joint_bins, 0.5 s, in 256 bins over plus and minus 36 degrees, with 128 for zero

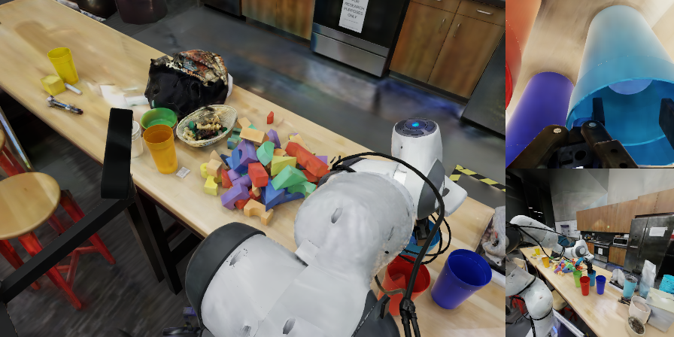R joints -14 -27 -1 -150 -21 132 69, 403 -157 130, 9 -29 -95, 94 33 -1, 45. Camera -196 -18 871, 61 31 -73, 44 -90 -1

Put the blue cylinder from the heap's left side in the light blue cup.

128 126 128 130 129 124 126 133
